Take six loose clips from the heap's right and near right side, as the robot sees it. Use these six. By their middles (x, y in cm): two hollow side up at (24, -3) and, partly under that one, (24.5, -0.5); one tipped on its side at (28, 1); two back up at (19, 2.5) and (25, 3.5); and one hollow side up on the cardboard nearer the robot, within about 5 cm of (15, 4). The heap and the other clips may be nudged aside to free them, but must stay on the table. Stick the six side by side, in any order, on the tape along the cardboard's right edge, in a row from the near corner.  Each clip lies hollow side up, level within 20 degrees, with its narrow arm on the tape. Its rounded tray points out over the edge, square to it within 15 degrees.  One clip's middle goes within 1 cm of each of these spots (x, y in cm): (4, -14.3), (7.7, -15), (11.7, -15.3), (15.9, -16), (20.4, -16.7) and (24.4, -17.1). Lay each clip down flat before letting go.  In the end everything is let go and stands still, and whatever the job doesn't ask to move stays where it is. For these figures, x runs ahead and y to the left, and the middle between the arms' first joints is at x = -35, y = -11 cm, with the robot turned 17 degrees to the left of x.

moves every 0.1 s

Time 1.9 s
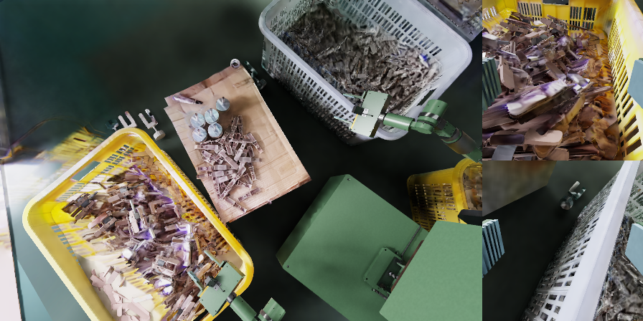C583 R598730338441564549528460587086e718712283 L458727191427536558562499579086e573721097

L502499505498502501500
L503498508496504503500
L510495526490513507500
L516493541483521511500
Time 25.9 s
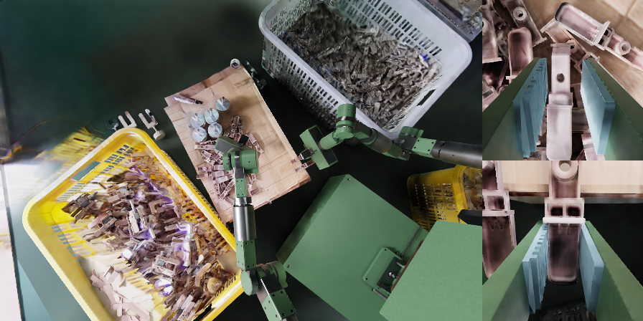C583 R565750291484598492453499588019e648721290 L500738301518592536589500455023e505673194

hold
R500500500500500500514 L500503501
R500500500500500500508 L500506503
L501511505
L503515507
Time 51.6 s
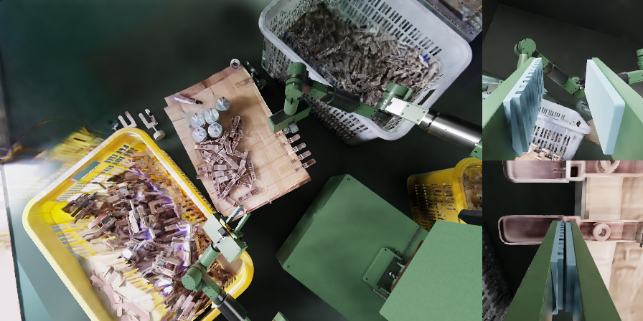C583 R546746318510599486412502453002e618694320 L500695239553455572564465431028e520718130

R500503500
R500503500
R500504500
R500504500
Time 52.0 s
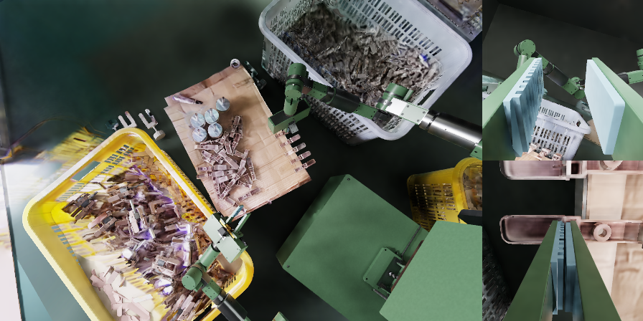C583 R546747318510599486412502452001e619694320 L500695239553455572564465431028e520718130

R500500500
R500500500
hold
hold
R500501500500500500515
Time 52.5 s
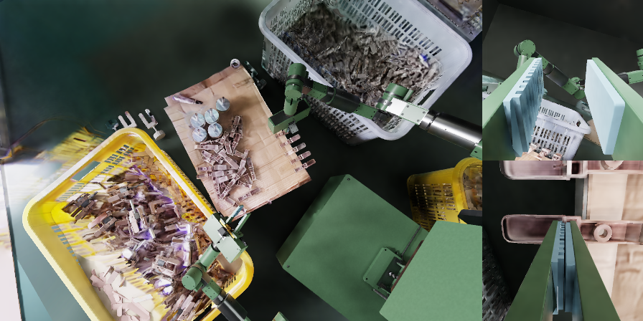C583 R546747318510599486412502452001e619694320 L500695239553455572564465431028e520718130

R500501500500500500515
R500500500500500500506
hold
R499491501
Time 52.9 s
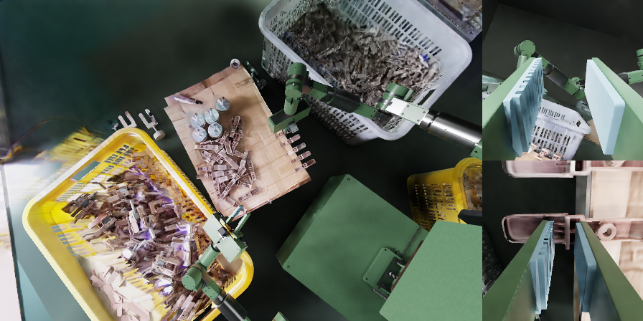C583 R546747319510599486412502453015e619694320 L500695239553455572564465431028e520718130

R498482503
R496474504
R496469505
R493476499500506500500
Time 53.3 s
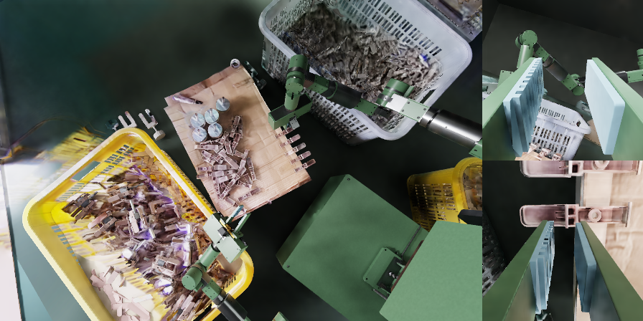C583 R545737320509599486411502454015e616691321 L500695239553455572564465431028e520718130

R490485493501512500500
R483491481502523499500
R476495472503532499500
R473496467503535500500
